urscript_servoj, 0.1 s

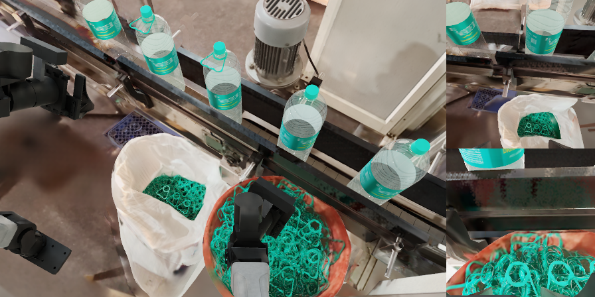R joints 25 84 35 11 28 21, 350 -213 58, 83 -13 -54, -16 -99 -1, 63. L joints 0 71 71 -41 -1 1, 335 306 230, 75 1 -66, 0 -100 -2, 73. Camera 96 -208 847, 41 20 -89, 44 -90 0
servoj([0.4381, 1.4601, 0.6149, 0.1858, 0.4915, 0.3611]) # right
rq_move(38) # right
servoj([-0.0071, 1.2417, 1.2452, -0.7189, -0.0128, 0.0130]) # left
rq_move(3) # left

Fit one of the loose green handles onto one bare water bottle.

servoj([0.4368, 1.4694, 0.6220, 0.1656, 0.4793, 0.3620]) # right
rq_move(39) # right
